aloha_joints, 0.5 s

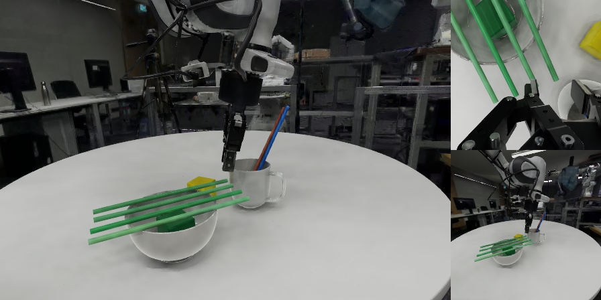R joints -29 21 3 -114 6 125 33, 515 -233 129, -11 15 -98, 88 47 -3, 43. Camera 57 -455 300, 86 43 -28, 44 -90 -4
[-0.500, 0.363, 0.045, -1.983, 0.108, 2.182, 0.568, 0.49]

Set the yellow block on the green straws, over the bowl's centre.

[-0.245, 0.370, 0.001, -2.095, 0.053, 2.467, 1.303, 0.87]
